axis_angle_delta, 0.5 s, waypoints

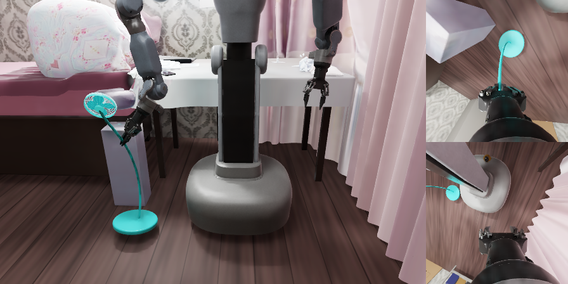R -239 -328 -57, -23 16 -96, 28 -94 -22, 71. L -316 532 -208, -28 56 -78, -67 -70 -26, 13. Camera -1553 -3 353, 91 8 -40, 8 -100 -3

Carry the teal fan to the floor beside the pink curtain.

right position: 0.0 0.0 0.0; gripper: 7.0
left position: -12.8 -13.9 0.1; rotation: 0.00 0.00 1.00 32.0; gripper: 0.0
